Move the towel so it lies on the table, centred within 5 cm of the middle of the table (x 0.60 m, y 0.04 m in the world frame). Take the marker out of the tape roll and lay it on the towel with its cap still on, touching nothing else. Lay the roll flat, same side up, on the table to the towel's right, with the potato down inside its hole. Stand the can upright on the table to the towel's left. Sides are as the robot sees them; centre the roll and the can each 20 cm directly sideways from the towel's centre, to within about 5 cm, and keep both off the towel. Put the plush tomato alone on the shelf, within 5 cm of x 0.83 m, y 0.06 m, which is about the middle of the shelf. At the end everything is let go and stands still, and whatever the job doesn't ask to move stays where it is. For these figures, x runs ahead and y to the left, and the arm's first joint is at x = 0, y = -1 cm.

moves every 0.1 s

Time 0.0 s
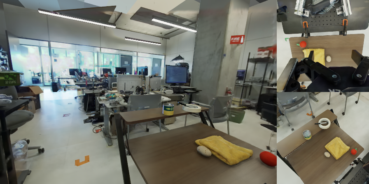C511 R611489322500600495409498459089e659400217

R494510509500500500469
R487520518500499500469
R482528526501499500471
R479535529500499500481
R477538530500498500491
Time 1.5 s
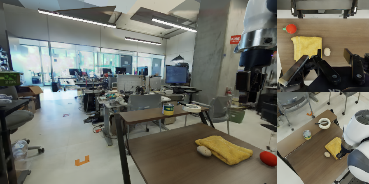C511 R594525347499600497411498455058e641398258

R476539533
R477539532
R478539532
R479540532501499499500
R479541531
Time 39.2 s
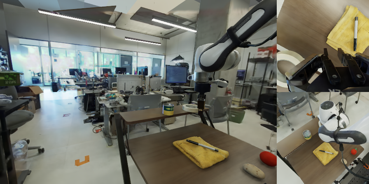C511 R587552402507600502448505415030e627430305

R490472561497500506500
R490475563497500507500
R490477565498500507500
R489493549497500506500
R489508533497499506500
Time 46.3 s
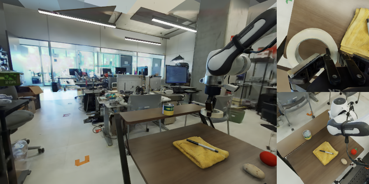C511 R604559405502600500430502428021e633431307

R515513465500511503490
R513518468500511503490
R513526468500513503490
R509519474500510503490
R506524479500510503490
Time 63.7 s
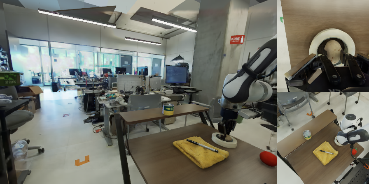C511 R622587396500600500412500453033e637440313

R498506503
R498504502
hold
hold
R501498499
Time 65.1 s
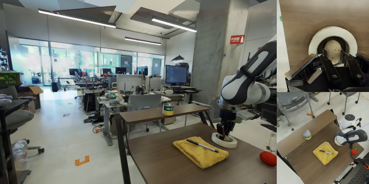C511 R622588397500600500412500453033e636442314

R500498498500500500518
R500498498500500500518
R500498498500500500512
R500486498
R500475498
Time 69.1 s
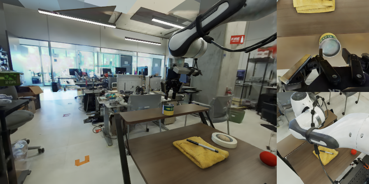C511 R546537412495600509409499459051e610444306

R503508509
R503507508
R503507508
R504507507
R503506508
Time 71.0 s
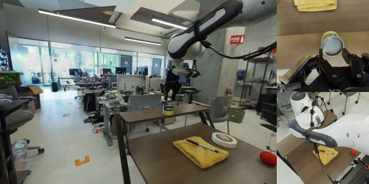C511 R547539414497600508408500460051e610448308

hold
hold
hold
hold
R498510499500500501538
R497519498500500501538
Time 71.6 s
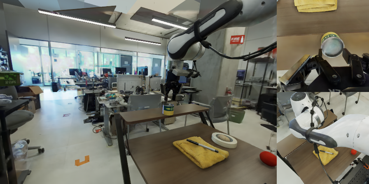C511 R547540414497600508408500460057e610448308

R495525499500500501536
R494523501501501501527
R494523504501501501518
R495520505501500501509
R495518506
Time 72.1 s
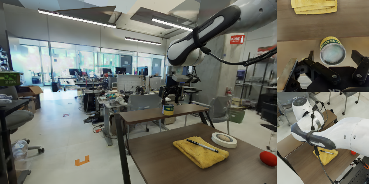C511 R547547412497600506408500460089e609450308

R494516507
R494513508
R494512508
R494512509
R494512509
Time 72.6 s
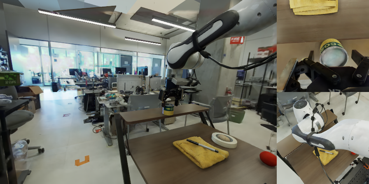C511 R547551412498600506408500460089e609452309

R494511509
R494509510
R494506510
R494504510
R494504510
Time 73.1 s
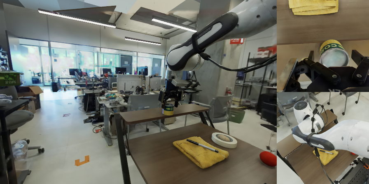C511 R547553412497600506408500460089e609453309

R494504510
R494504509
R495502507
R496501505
R498499502
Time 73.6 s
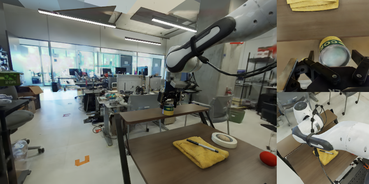C511 R546554414496600508408500460089e608456310

R499498500
R500498499
R500498498
R501499497
R501500497
R501500497
R502500498
R502500498
R502500498
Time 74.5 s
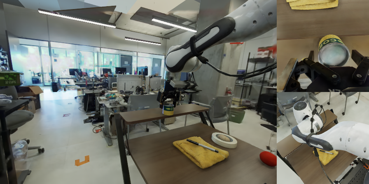C511 R545554415496600508408500460089e608456310

R502500498500500500460
R502499498500500500460
R502499498500500500460
R502499498500500500460
R501498498500500500460
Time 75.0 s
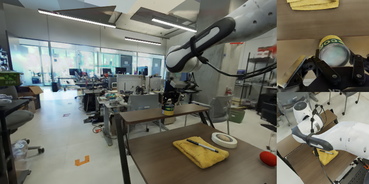C511 R545554414496600508408500460065e608456310

R500498498500500500460
R500498499500500500460
R500498499500500500460
hold
hold
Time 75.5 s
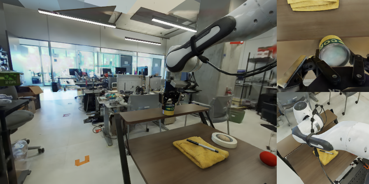C511 R546554414497600508409500460065e608455310

hold
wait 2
R498490498
R498478496
R495477482
R492480467
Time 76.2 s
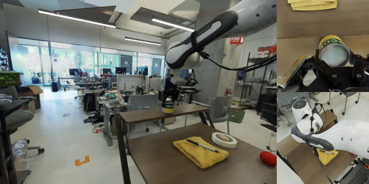C511 R544549413496600509409500459065e608452308

R491487457
R491496450
R493503447
R494508447
R494511447
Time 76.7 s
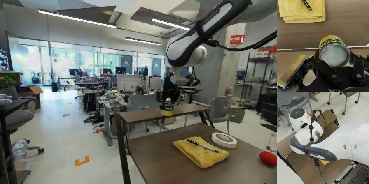C511 R539549396496600508409499458065e607439301

R494512449
R493512450
R493514452
R492515453
R492517455
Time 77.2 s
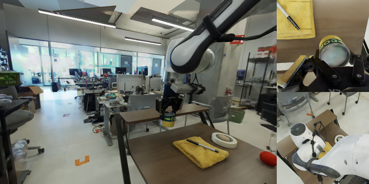C511 R536556378495600506409498459065e606432295

R492520458
R491523461
R491525463
R491530468
R491534473
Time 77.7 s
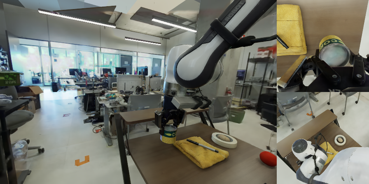C511 R534566362496600506409498460065e603431291

R491535478
R491529488
R490529495
R490527500
R490526502
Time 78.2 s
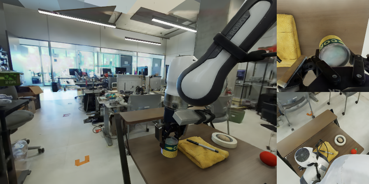C511 R534575356496600506408499460065e600433291

R490525502
R489522503
R488518504
R487515505
R487514506
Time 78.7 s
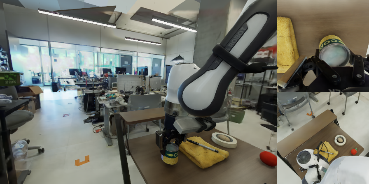C511 R534581355496600506408499460065e598436292

R487515507
R486516508
R486516508
R486513508
R486510508
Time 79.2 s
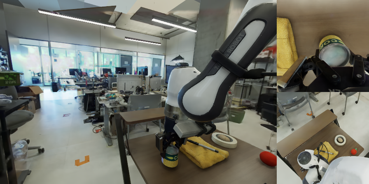C511 R535584355496600506408499460065e597438293

R486508508
R485507508
R486507508
R487506507
R489504506
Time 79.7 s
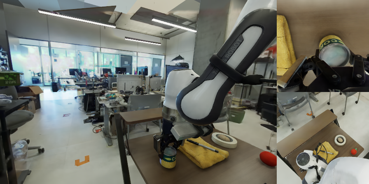C511 R532585356497600508409500460065e596440293

R492501504
R496498502
R499497500
R502497498
R502498497
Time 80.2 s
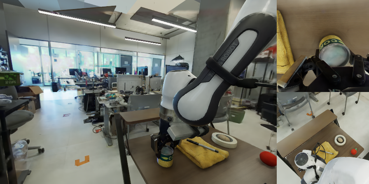C511 R530586357496600509408500460065e595442294

R503498497
R502498498
R502498498
R502497499
R502497499
R502497499
R502497499
R502498499
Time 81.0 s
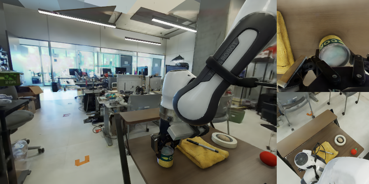C511 R531586357497600508408500460065e595442294

R502499498
R502499498
R502500498
R501500498
hold
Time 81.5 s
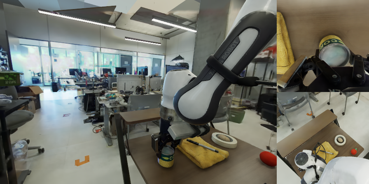C511 R531585357497600508408500460065e596442294

hold
hold
hold
hold
R500500501500500500519
R500500501500500500519
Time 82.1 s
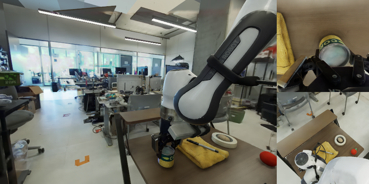C511 R531585356497600508408500460068e596441293

R500488500500500500519
R500475499500500500514
R514461497500503501505
R528450494500506501500
R542457492500509501500
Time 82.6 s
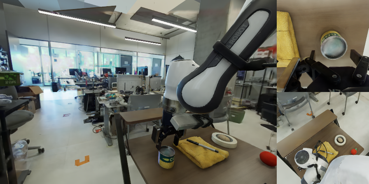C511 R533576357496599509408499462084e599434291

R551467491500510501500
R554477491500511502500
R540487492500509502500
R538492494500509503500
R538493495501510503500
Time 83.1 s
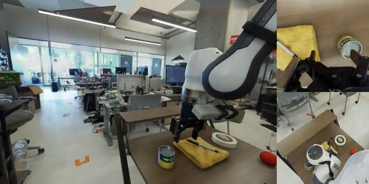C511 R551568355496600509405499470084e608423288

R542493497501511504500
R532494498501509503500
R534493499501509503500
R536493499501509504500
R542493500501510504500
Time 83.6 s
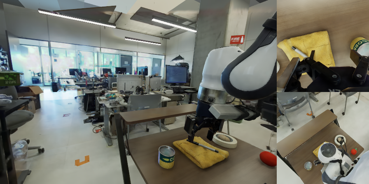C511 R565567354495599510402498479084e614418287

R533494501501508503500
R535494501502508503500
R536494501502508504500
R542495501502509504500
R533496502502507503500
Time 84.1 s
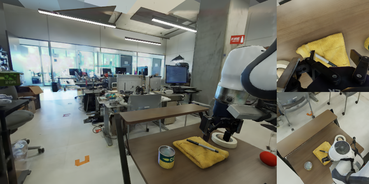C511 R580566354494599511401496489084e621414286

R534495503502507503500
R535495503502507503500
R541495503502508504500
R532496503502506503500
R534496503502507503500
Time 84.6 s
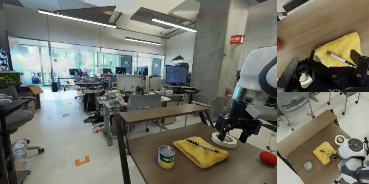C511 R595566354494599512400494498084e628412286

R535496503502507503500
R540496503502508504500
R531496504502507503500
R534495505503507503500
R536495505503508503500
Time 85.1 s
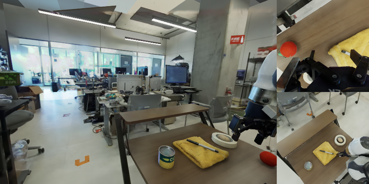C511 R608566353492599513401491506084e635410286

R541496505503508503500
R533496505502507502500
R535496506502507502500
R536496506503508502500
R541497506503508503500
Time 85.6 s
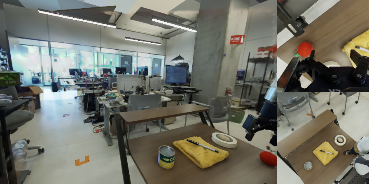C511 R622566353491599514402489515084e642409286

R533497506503507502500
R535498507503507502500
R533499507503507502500
R532499507503507502500
R530499507502506502500
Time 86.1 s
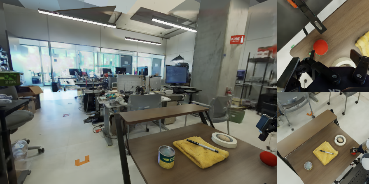C511 R636566352491598516403487522084e650409286

R525500508502505501500
R516504509502504501500
R508508510502503501500
R503510510502503501500
R502513510502502501500
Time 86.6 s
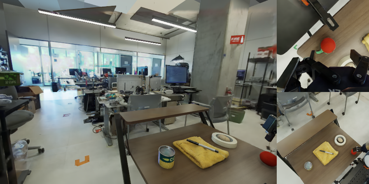C511 R641567352491598517404487525084e654409286

R502514511502502501500
R504515512502502501500
R505515514502503501500
R505513514502502501500
R504510515
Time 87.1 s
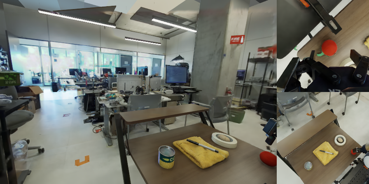C511 R641570352490598517404486526084e655411289

R503508516
R502506516
R502505515
R502505515
R502505512
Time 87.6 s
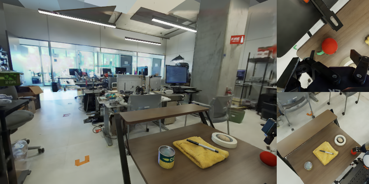C511 R642571354490598518405486526084e655412290

R501505509
R501503505
R500501502
hold
R500498498
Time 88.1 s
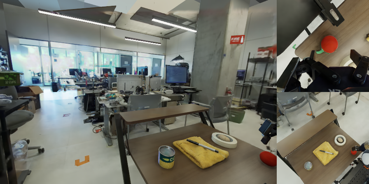C511 R642572356490598518405485527084e656414293

R500498498
R500498498
R500498498
R500498498
R500498498
R500498498
R500498498
R499511500
R498521502
R498529504
R497530505
R497531507
R497528509
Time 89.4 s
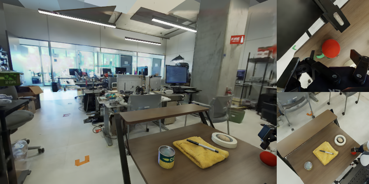C511 R641578355490598518405485527084e656418297

R498526510
R498523510
R499520509
R499518508
R499518508
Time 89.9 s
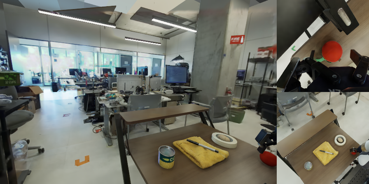C511 R641583357490598518405485527084e657423302

R499518507
R499517507
R499514506
R499511506
R499509505
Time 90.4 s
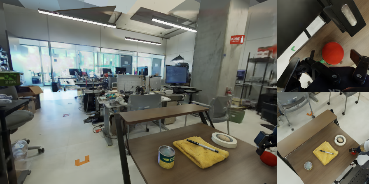C511 R641586357490598518405485527084e657425304

R500508505
R500508505
R500507504
R499506503
R499504501
